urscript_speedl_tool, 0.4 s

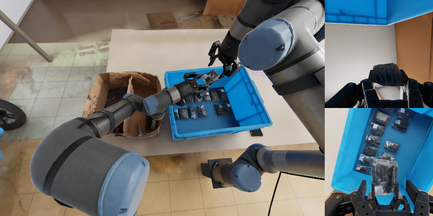R 256 410 359, 0 100 0, 47 0 -88, 72. L 234 454 346, 88 0 47, -47 0 88, 49. Camera 831, 4 92 39, 100 -4 0

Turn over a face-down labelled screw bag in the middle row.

speedl(in_tool([-0.001, 0.001, 0.088, 0.00, 0.00, 0.00]), a=5) # right
rq_move(46) # right
speedl(in_tool([0.000, 0.000, 0.000, 0.00, 0.00, 0.00]), a=5) # left
rq_move(231) # left
